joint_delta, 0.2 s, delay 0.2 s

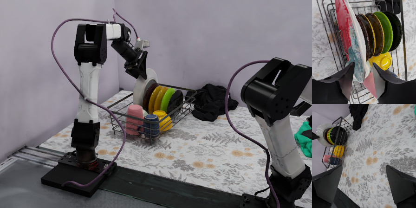R joints -46 62 34 -20 -70 5, 253 -337 180, 83 49 -26, 15 -65 -75, 90. L joints 10 110 105 -57 33 15, 443 295 201, 48 -48 -73, -33 -88 36, 37. Camera -684 -224 579, 86 35 -38, 37 -93 0

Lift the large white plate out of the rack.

R500500500500500500456 L500505506494499500463
